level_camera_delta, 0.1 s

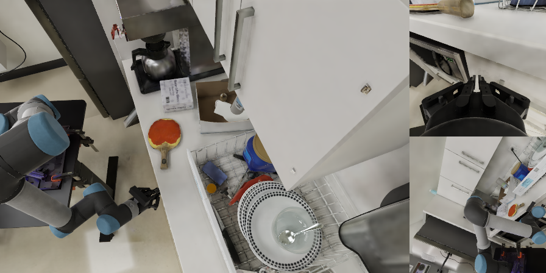R -212 1178 319, 51 63 59, 76 1 -65, 9. Camera 1076, 0 89 46, 100 0 0

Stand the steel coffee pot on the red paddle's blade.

R490490494499500499517
